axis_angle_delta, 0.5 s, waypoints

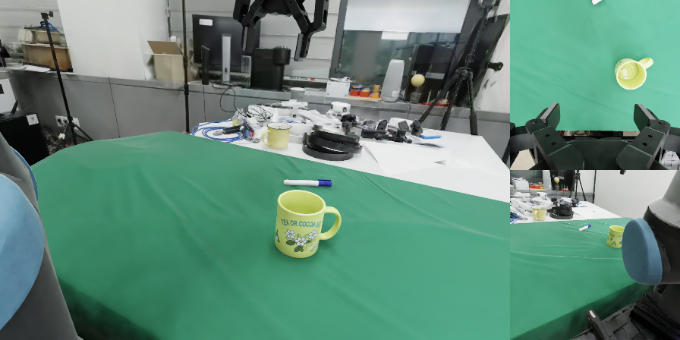R 421 -36 341, -5 9 -100, -9 -99 -8, 85. Camera -22 -206 352, 83 36 -42, 41 -91 4

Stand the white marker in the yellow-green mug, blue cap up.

position: 8.8 -3.2 -4.1; rotation: 0.24 -0.04 0.97 35.5
